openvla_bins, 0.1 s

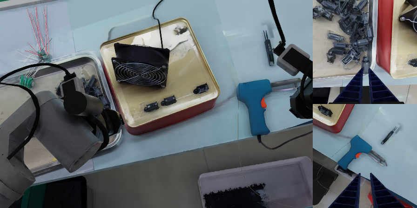R 296 -23 763, -13 -1 99, 66 -74 8, 22. L -116 59 828, 10 3 99, 92 -39 -8, 14. Camera 855, 0 -33 -94

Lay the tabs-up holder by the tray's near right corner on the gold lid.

128 128 128 128 128 128 53 132 122 120 128 123 115 0
